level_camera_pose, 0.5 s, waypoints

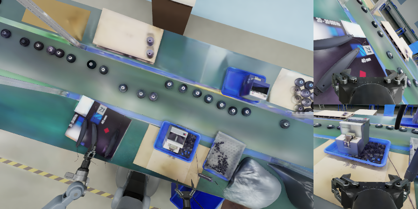R 208 985 -511, 2 58 81, 100 1 -4, 103. L -465 963 -240, 11 54 84, 67 -66 34, 96. Camera 1082, 0 100 5, 100 0 0
R552746122502558581600501496103 L384741190511554584567434534096

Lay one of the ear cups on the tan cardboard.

L396740220516557580592462509097
